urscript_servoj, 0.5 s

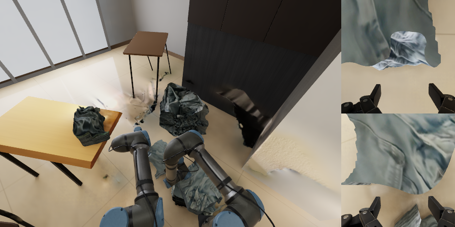R joints -55 -178 -96 18 95 4, 524 3 116, 17 21 -96, 54 -84 -9, 87. L joints -73 -183 -53 -36 87 143, 740 302 106, -5 -6 -100, -80 60 0, 88. Camera -93 23 1515, 70 0 -72, 3 -100 3
servoj([-0.9574, -3.1045, -1.6720, 0.3062, 1.6561, 0.0614]) # right
rq_move(1) # right
servoj([-1.2768, -3.1989, -0.9263, -0.6241, 1.5240, 2.5006]) # left
rq_move(0) # left

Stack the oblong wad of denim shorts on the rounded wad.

servoj([-0.9565, -3.1414, -1.6370, 0.3080, 1.6560, 0.0622]) # right
rq_move(0) # right
servoj([-1.2679, -3.2499, -0.8382, -0.6993, 1.5002, 2.5108]) # left
